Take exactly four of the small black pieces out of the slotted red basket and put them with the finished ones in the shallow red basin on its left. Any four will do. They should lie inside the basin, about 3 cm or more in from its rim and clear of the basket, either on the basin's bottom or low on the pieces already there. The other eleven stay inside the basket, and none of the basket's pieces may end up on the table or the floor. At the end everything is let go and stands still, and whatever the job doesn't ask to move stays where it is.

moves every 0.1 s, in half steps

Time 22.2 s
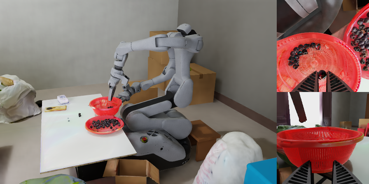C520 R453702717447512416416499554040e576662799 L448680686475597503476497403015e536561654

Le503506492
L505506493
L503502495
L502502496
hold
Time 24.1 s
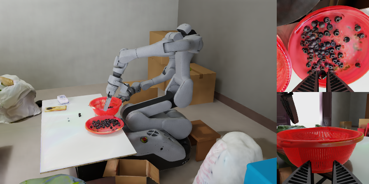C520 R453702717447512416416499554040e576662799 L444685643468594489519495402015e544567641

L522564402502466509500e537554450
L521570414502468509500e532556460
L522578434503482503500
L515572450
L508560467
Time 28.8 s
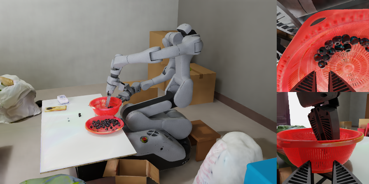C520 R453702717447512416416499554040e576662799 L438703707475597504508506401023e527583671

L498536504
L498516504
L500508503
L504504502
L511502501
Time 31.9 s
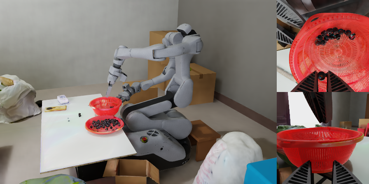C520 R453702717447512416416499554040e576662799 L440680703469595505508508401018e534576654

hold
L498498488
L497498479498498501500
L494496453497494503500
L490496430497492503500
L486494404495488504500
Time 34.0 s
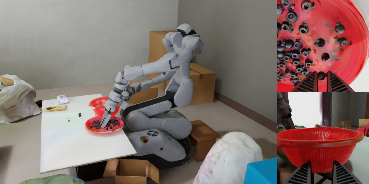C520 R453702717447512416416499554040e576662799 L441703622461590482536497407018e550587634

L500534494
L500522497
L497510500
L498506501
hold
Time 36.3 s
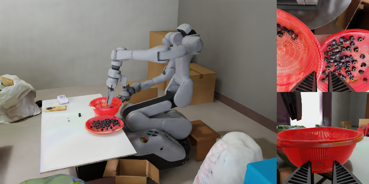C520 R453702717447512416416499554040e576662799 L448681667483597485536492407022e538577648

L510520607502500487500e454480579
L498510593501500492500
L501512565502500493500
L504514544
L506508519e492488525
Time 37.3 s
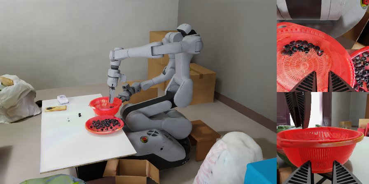C520 R453702717447512416416499554040e576662799 L449685684489598486536490407022e530574663

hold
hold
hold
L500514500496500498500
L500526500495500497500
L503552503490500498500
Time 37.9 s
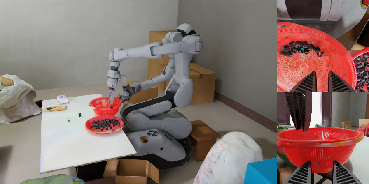C520 R453702717447512416416499554040e576662799 L449689684490598483536488408022e529575666

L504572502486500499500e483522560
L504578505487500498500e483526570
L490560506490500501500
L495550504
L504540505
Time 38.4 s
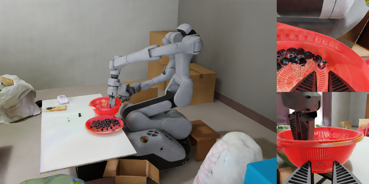C520 R453702717447512416416499554040e576662799 L449704684491596475537480409022e526582678

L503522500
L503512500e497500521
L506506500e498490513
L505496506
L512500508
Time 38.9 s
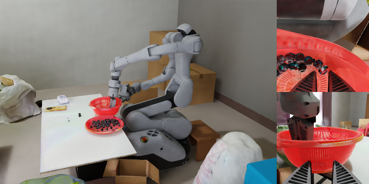C520 R453702717447512416416499554040e576662799 L450707685491596475536480409022e526581680

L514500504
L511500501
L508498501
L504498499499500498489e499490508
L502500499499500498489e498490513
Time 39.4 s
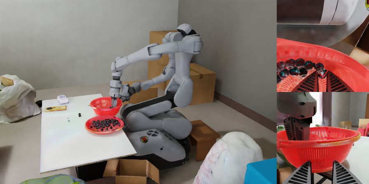C520 R453702717447512416416499554040e576662799 L453707685492596475537479409016e526580678

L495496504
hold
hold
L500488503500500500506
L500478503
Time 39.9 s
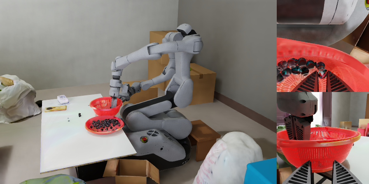C520 R453702717447512416416499554040e576662799 L452706685492596474536479409015e526579679

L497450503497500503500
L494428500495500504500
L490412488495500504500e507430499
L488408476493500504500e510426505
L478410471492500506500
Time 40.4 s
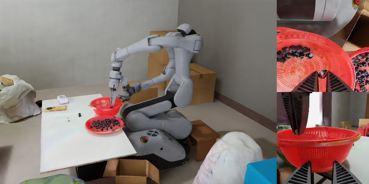C520 R453702717447512416416499554040e576662799 L451687683490595470536476410015e527566677

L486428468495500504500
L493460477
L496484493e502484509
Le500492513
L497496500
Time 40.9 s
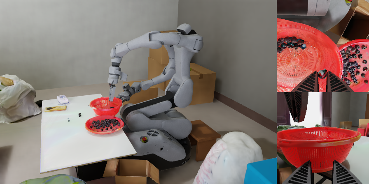C520 R453702717447512416416499554040e576662799 L450680680489594469537475410015e529560677

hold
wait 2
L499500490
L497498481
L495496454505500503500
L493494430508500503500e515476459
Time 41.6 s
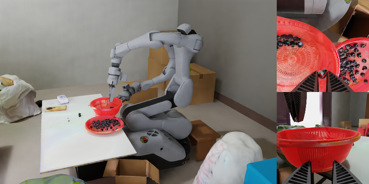C520 R453702717447512416416499554040e576662799 L449681675488595472536478410015e530559673

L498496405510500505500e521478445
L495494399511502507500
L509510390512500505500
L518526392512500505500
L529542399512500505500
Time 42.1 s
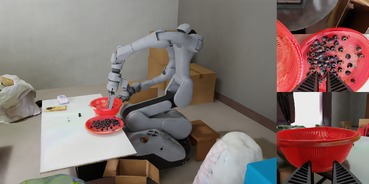C520 R453702717447512416416499554040e576662799 L450684650483597482535489407015e536558657

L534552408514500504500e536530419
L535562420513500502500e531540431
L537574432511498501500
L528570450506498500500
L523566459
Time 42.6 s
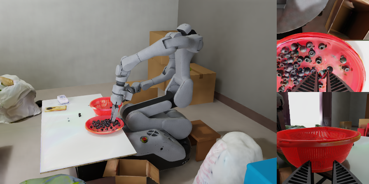C520 R453702717447512416416499554040e576662799 L457699634480598490535498406015e542565644

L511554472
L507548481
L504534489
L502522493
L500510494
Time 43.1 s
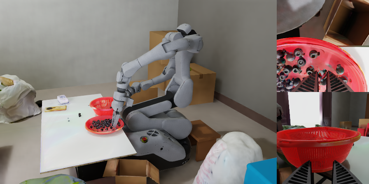C520 R453702717447512416416499554040e576662799 L458707631480598490535498407015e541571644

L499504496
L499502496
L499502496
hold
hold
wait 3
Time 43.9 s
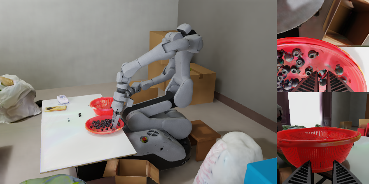C520 R453702717447512416416499554040e576662799 L458708630480598490535497406015e541571644

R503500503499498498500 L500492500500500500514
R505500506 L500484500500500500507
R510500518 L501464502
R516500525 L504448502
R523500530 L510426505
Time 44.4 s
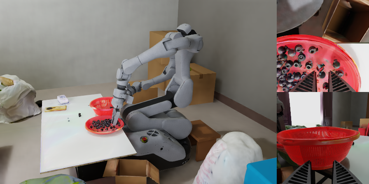C520 R456702720447512416415499553040e578662801 L459700630481598489535497406023e543566643

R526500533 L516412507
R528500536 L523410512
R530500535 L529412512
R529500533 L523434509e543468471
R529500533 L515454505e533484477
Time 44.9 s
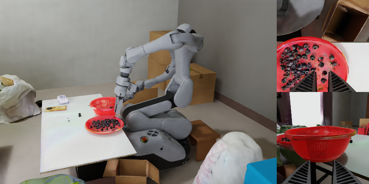C520 R462702728447512416415500553040e584661805 L464682632480597489535497406023e552555637

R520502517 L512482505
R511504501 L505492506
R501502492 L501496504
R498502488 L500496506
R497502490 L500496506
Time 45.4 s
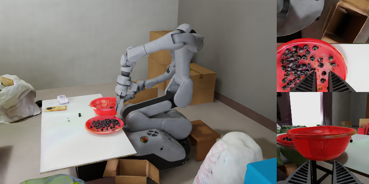C520 R463702729447512416415500553040e585660805 L465681632480597490535497407023e554554636

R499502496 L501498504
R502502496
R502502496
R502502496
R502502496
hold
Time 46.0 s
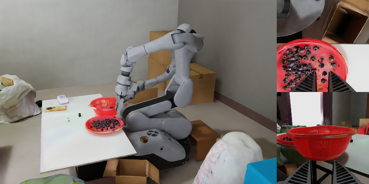C520 R463702728447512416415500553040e585660805 L465680633480598490535497406023e554554636

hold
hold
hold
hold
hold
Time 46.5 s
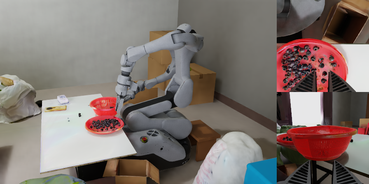C520 R463702728447512416415500553040e585660805 L465680633480598490535497406023e554554636

hold
hold
hold
hold
hold
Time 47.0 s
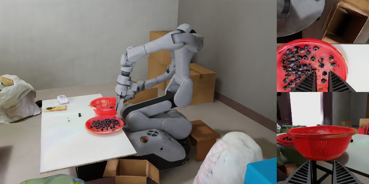C520 R463702728447512416415500553040e585660805 L465680633480598490535497406023e554554636

done
